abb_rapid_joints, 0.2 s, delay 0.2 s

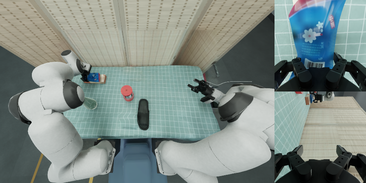R joints -37 33 -14 -116 82 77 75, 509 -455 197, 57 82 0, 0 0 100, 85. L joints 9 39 11 -98 -9 135 74, 635 473 63, -1 1 -100, -100 7 1, 71. Camera 150 -21 876, 38 1 -92, 1 -100 -1
T_ROB_R: MoveAbsJ [-37.3,33.3,-13.7,-116.3,81.7,76.7,74.6], vmax, fine, tool0;
T_ROB_R: g_MoveTo 85.0;
T_ROB_L: MoveAbsJ [9.2,38.7,11.3,-97.8,-9.3,135.3,73.9], vmax, fine, tool0;
T_ROB_L: g_MoveTo 71.1;

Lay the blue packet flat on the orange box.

T_ROB_L: MoveAbsJ [9.3,38.9,11.2,-97.3,-9.3,134.9,73.8], vmax, fine, tool0;
T_ROB_L: g_MoveTo 31.1;
